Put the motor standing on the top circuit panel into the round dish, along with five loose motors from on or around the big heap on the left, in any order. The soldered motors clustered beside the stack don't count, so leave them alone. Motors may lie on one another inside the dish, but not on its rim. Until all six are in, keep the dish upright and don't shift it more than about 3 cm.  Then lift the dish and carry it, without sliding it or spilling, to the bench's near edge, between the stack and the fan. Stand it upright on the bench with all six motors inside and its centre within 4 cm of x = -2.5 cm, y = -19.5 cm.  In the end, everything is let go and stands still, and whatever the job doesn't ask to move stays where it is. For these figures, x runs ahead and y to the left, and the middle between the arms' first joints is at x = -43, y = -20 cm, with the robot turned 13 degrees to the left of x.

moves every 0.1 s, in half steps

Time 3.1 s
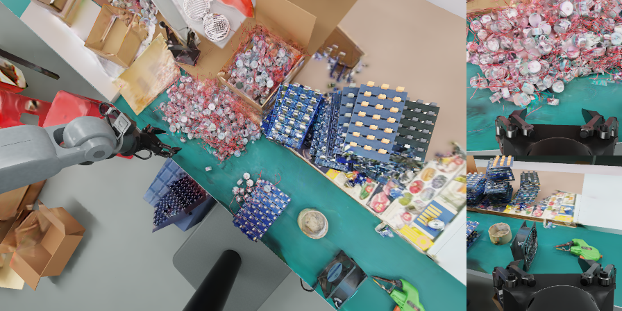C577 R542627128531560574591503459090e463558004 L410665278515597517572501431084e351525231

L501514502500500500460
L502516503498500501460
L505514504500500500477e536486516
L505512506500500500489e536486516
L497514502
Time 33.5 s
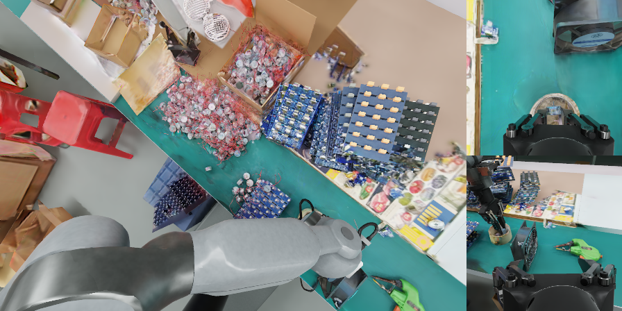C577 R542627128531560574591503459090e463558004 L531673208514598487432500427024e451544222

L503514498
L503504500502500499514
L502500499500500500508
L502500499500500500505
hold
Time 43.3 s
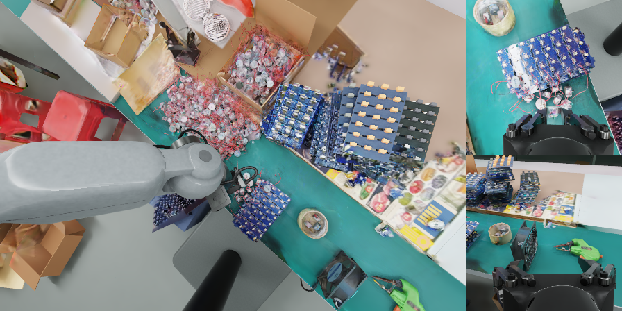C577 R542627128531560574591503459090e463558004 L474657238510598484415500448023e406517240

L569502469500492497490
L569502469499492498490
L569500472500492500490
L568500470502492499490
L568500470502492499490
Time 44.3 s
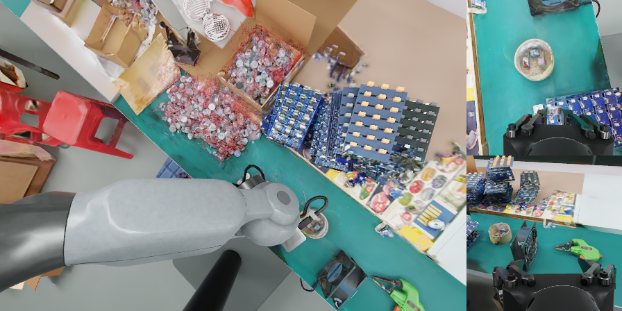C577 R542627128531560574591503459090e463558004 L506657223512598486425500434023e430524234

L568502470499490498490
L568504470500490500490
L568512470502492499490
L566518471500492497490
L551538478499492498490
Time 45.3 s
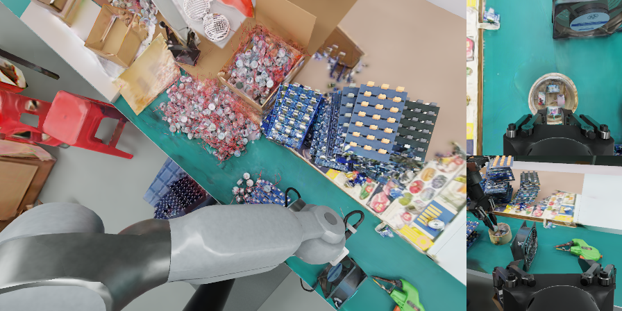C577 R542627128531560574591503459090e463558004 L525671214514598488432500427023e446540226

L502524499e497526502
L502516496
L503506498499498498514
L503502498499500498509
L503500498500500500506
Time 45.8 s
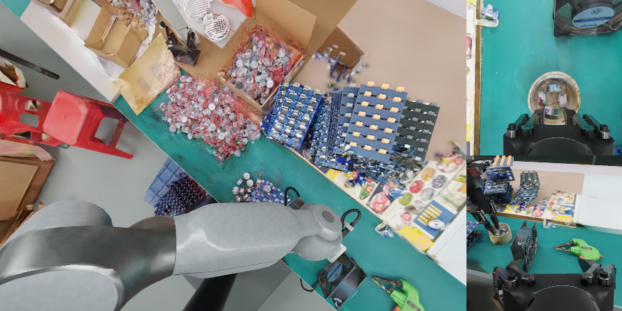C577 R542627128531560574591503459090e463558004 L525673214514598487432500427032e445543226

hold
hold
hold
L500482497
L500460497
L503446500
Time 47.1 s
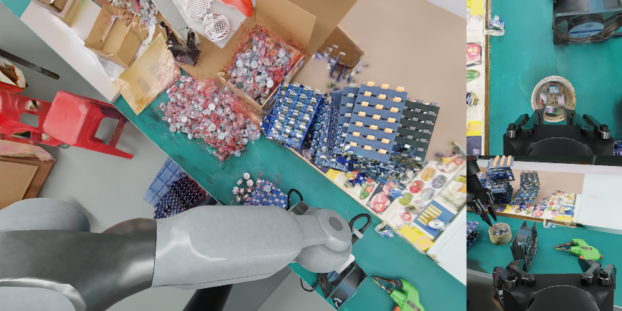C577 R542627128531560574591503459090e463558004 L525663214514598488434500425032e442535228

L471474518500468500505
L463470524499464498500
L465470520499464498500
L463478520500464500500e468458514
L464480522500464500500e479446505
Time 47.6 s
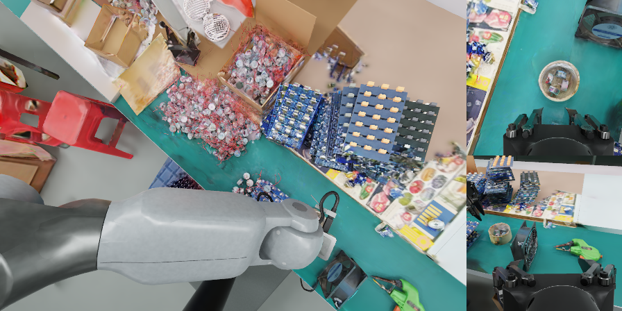C577 R542627128531560574591503459090e463558004 L516657220518598492463500407036e431531234

L455488530503466500500
L451492531503464500500
L452496525501464502500e469472508
L456496528501466502500e474470505
L454500532500464500500
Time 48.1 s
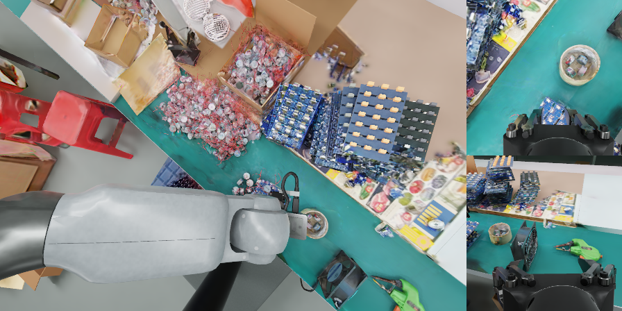C577 R542627128531560574591503459090e463558004 L505655228519598500497500400036e424523236

L454502532500462500500
L456504525500466500500e486470498
L464502519500472500500e503458490
L468500524504480502500
L474504519501486502500
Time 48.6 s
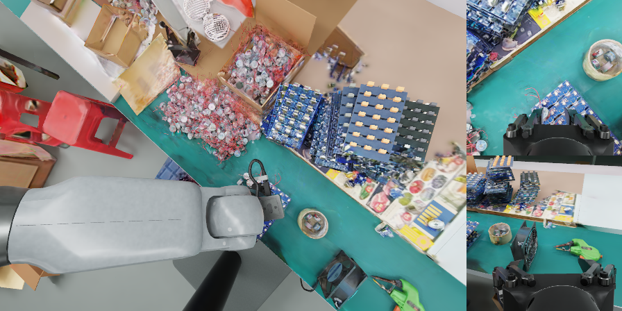C577 R542627128531560574591503459090e463558004 L496656233519598505523500403036e419518237

L479504513500490500500e507478492
L482502513501494502500e515472487
L484500509501496502500
L489502508
L487502509501496502500e507486492
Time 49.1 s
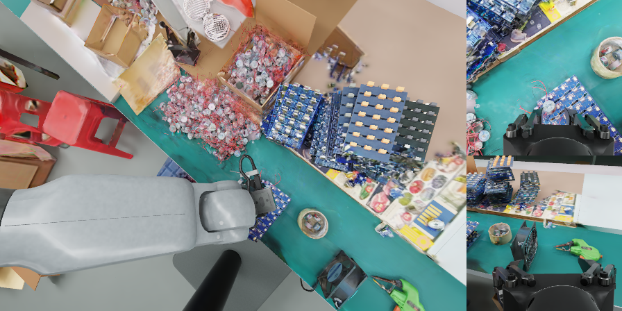C577 R542627128531560574591503459090e463558004 L492657236518598505529500404036e420515236

L487502509501496502500e513482491
L490500507502496499500
L491502504
L494500502
L497498502e506492495
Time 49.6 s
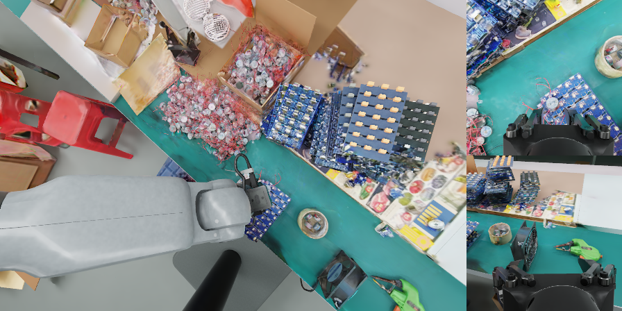C577 R542627128531560574591503459090e463558004 L491657236518598506531500405036e421513235

L498498504e506494495
hold
hold
hold
L504520502
L508540504
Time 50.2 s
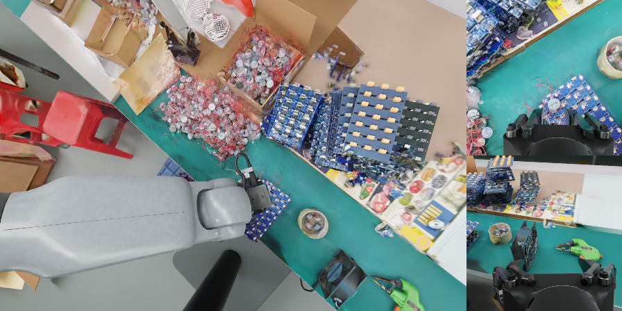C577 R542627128531560574591503459090e463558004 L491659237519598506531500405036e422514235

L508546501
L507540502
L505528504
L504520502
L504510502500500500476
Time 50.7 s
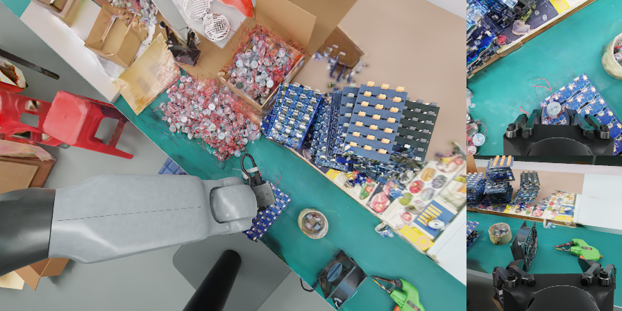C577 R542627128531560574591503459090e463558004 L492666237518598506531500405033e425520235

L503504500500500500476
L501500502500500500483
L501500502500500500487
L501500502500500500487
L500502500500500500487
L497486500
L493472498
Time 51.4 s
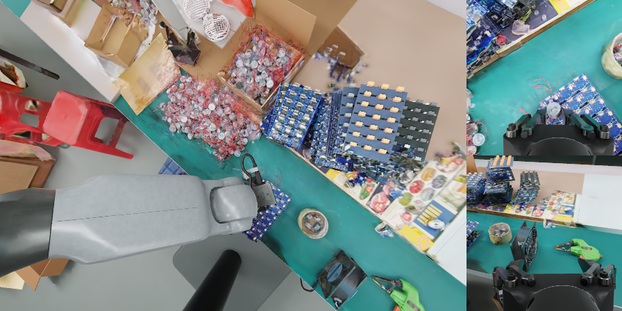C577 R542627128531560574591503459090e463558004 L492665237518598506531500405026e425519235

L496446498
L497430500
L501450502
L503482500
L498500497
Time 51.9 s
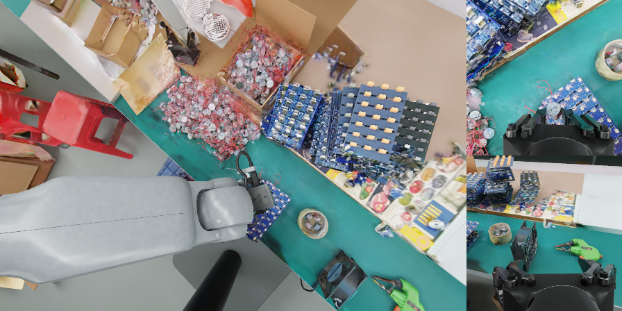C577 R542627128531560574591503459090e463558004 L492655237518598506531500405026e422512234

hold
hold
L523500483500504500490
L548498467500508500490
L565498460500512500490
L564502463500512500490
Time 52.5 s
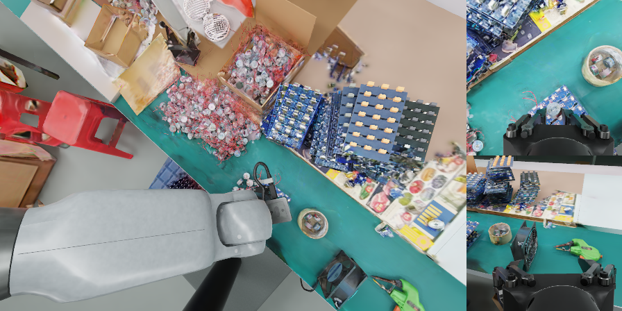C577 R542627128531560574591503459090e463558004 L500655231518598505525501403026e429513232

L564504463500510500490
L563506461499510498490
L564506463500512497490
L563508464502512499490
L565508460500512500490e538534484
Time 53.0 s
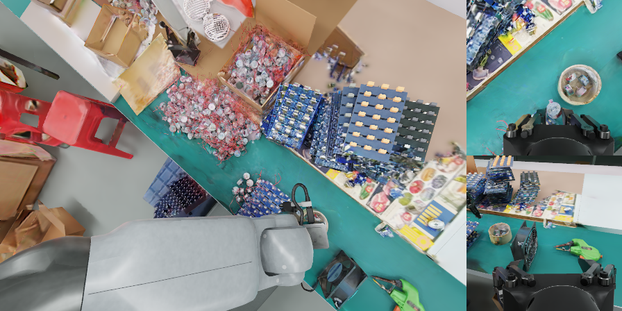C577 R542627128531560574591503459090e463558004 L515657221518598504515501401026e441518226

L564508463500512500490e535538487
L564512465499510498490
L564516463499510498490
L553534471502510499490
L542546476500508497490
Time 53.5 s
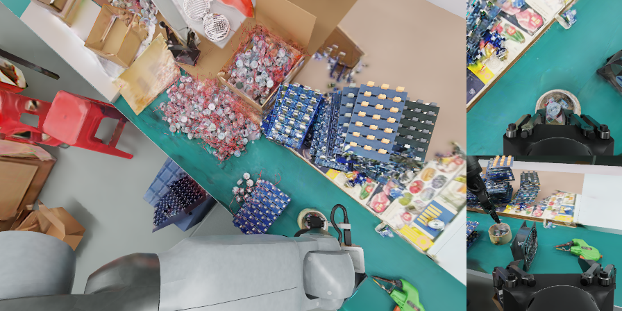C577 R542627128531560574591503459090e463558004 L530663213519598502505501400026e450528222

L521534487
L509524496
L507524502
L502526499
L503518498
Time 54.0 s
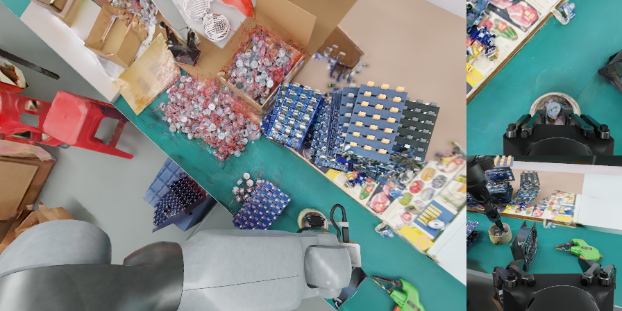C577 R542627128531560574591503459090e463558004 L531670212519598501504500400026e451537222

L506506501500502500514
L504502499500502500506
L504498499
hold
hold
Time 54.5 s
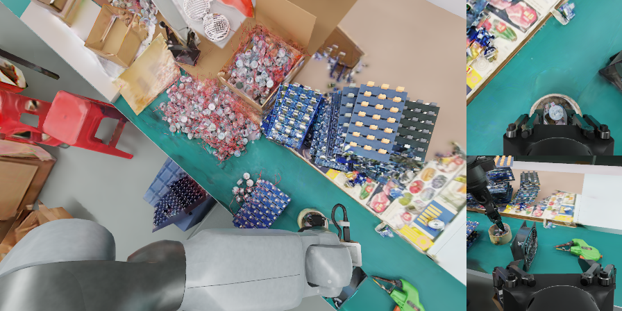C577 R542627128531560574591503459090e463558004 L531670212519598501503501400031e450538222

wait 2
L502472499
L500442500
L502454503
L501484502
L496502498
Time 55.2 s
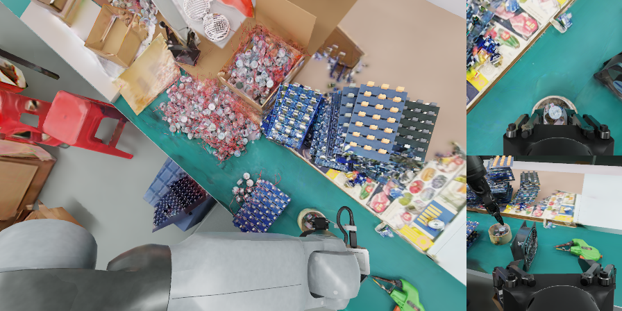C577 R542627128531560574591503459090e463558004 L532663212520598501503500400031e449533223

hold
hold
L477482517500490500506
L458464534500482500506
L454458546500482500500
L457464539500484500500
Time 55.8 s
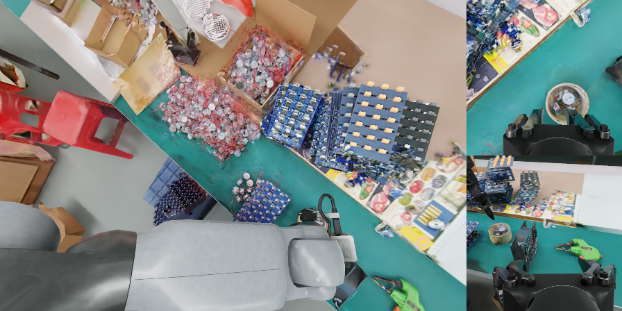C577 R542627128531560574591503459090e463558004 L524657219519598503515500401036e442528228

L452478540500484500500
L448486543502482499500
L444494546500482500500e463470514
L445498543500484500500e468470511
L447496549503484500500
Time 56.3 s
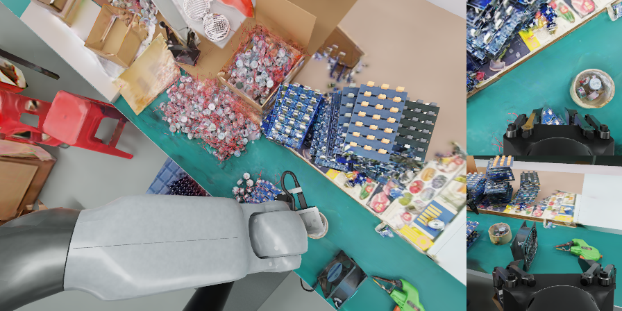C577 R542627128531560574591503459090e463558004 L512655228519598506529500404036e432521232

L444498549501482502500
L447498546500482500500
L445498547500482500500
L445498547500482500500e468476506
L448496548500482500500e472472503
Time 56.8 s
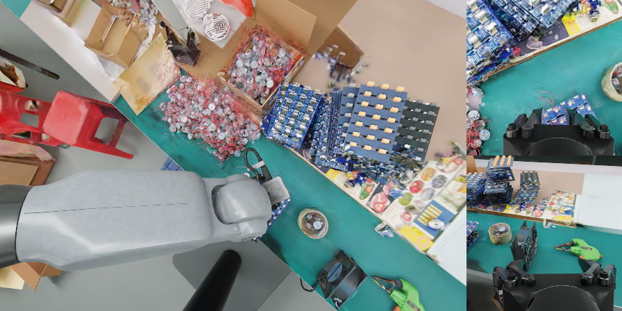C577 R542627128531560574591503459090e463558004 L496655241516598509546500411036e421518236

L447496549500482500500
L445498547502482499500
L445498547502482499500
L446496545500482500500e468482504
L447496549500482500500e471482501
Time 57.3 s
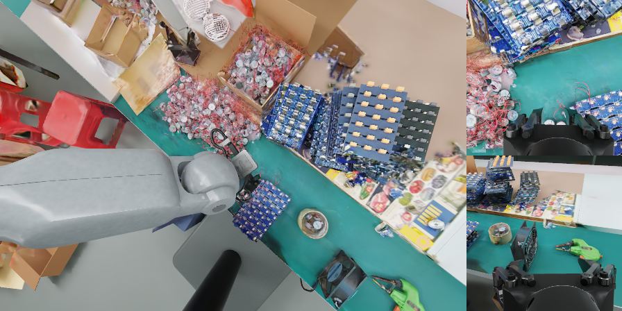C577 R542627128531560574591503459090e463558004 L482655253515598512560500420037e411515238

L448496548500482500500
L447498549500482500500
L447496549502482499500
L446496552502482499500
L447496549500482500500
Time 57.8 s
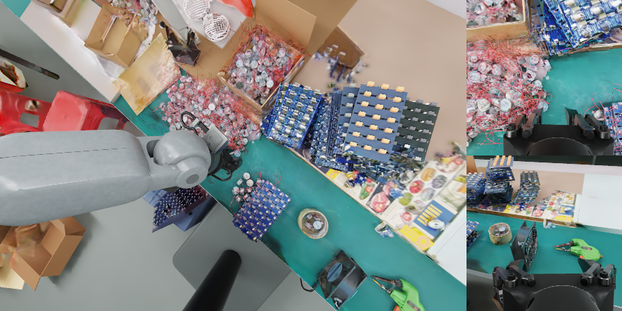C577 R542627128531560574591503459090e463558004 L468655264513598514572500430037e401514239

L447498549500482500500
L449496552503482500500
L446496552503480500500
L446496552502480499500
L445496553500482500500
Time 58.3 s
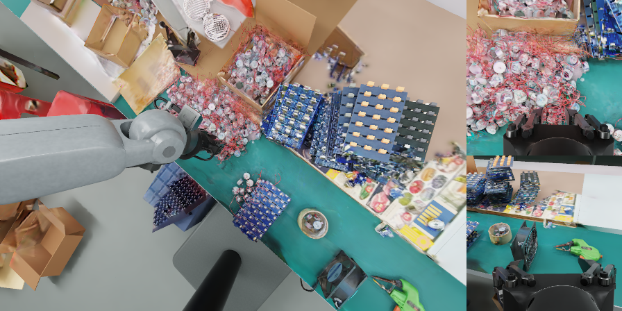C577 R542627128531560574591503459090e463558004 L454655276510598516582501443037e392514240

L446496552500482500500
L454498549502484499500
L461502541502488499500
L469502532500490500500
L483500520
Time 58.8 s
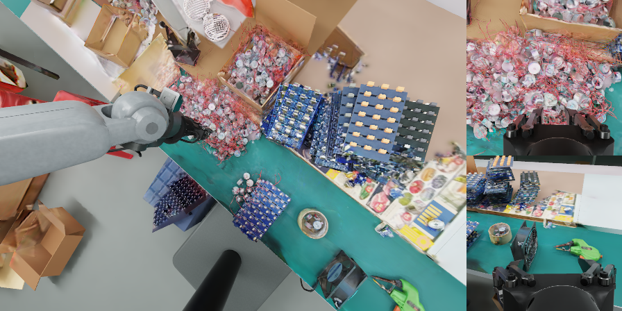C577 R542627128531560574591503459090e463558004 L444655285508598517588501453037e386515240

L485502516e481510501
L483504515e481510501
L483504517
L489500515
L487502512
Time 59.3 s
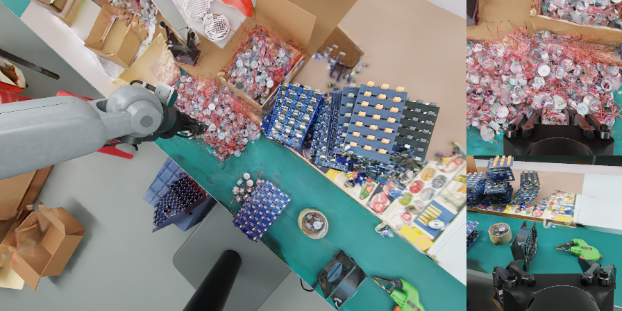C577 R542627128531560574591503459090e463558004 L441656288508598517588501453037e384517240

L488502511
L490502510
L490502510
L490502510
L493502508
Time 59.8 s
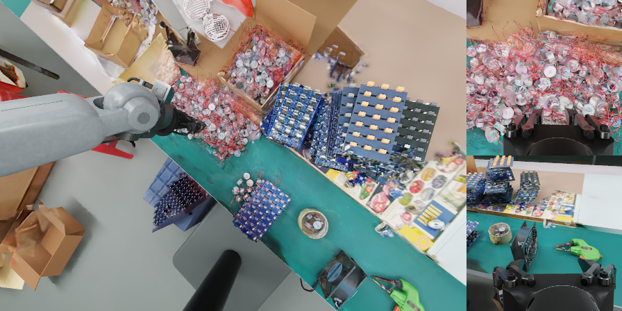C577 R542627128531560574591503459090e463558004 L439656290508598517588501453037e383518240

L496500505
hold
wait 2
L499520506
L503538510
L504544509
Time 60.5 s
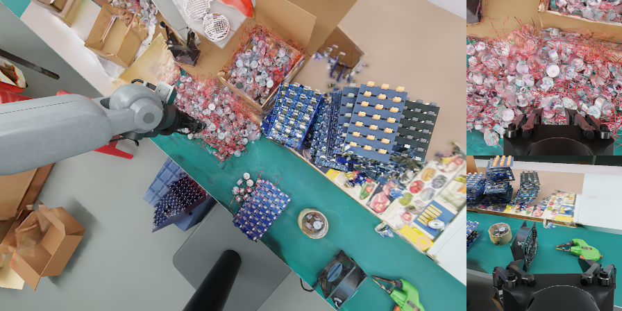C577 R542627128531560574591503459090e463558004 L438661291508598516588501453037e385521241

L507534510
L506524508
L506516505
L506506505502500499475
L507502502502500499475
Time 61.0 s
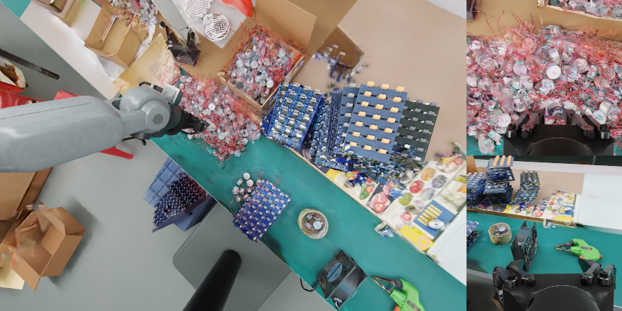C577 R542627128531560574591503459090e463558004 L438666292508598517589501454028e388524242

L504500502502500499483
L503500500500500500487
L504498499500502500487
L503498500500500500487
L503484498
